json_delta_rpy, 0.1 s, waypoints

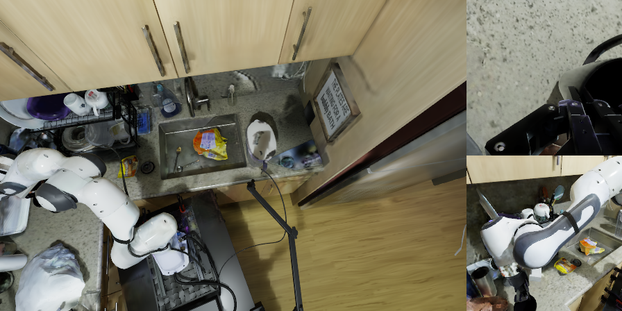R 454 455 317, -20 -9 -98, -64 76 6, 7. Camera -156 -297 1464, 34 -15 -93, -40 -92 0

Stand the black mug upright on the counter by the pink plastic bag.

{"arm": {"position": {"x": 9.1, "y": 5.9, "z": -17.3}, "rotation": {"roll": 0.6, "pitch": 0.6, "yaw": -0.3}, "grip": 0.00}}
